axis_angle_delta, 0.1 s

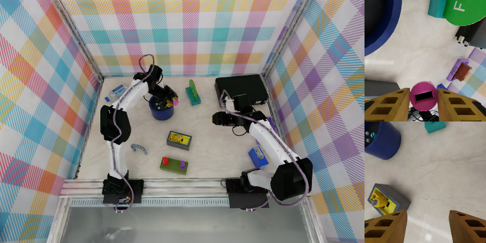R 294 -173 178, 45 45 -77, 21 -89 -40, 43. L 410 52 174, 6 -63 -77, 41 -69 59, 27. Camera -172 1 967, 50 1 -87, -1 -100 -1

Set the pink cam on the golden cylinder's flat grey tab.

right position: 1.7 3.7 0.8; rotation: 0.97 -0.22 0.12 10.1; gripper: 4.4
left position: -0.8 -0.9 3.6; rotation: -0.99 0.13 0.02 12.1; gripper: 0.0
